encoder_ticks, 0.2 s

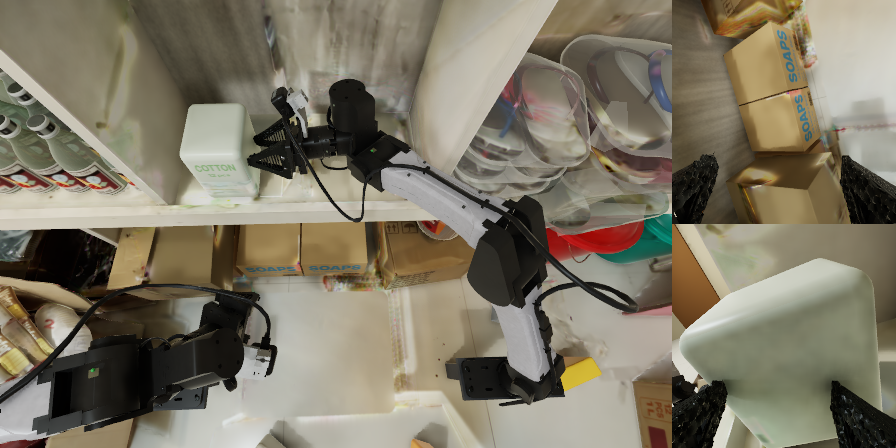R joints 39 134 117 8 -54 14, 400 134 588, -5 99 -10, 93 1 -36, 71. L joints -76 57 45 -50 -22 42, 120 158 468, 47 -33 -82, -78 28 -56, 84. Camera 51 6 1038, 40 -2 -92, -3 -100 1
2493,3575,3377,2140,1436,2203,71,1185,2695,2555,1482,1794,2522,84

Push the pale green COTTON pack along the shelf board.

2510,3621,3419,2124,1452,2218,70,1095,2764,2541,1442,1774,2426,83
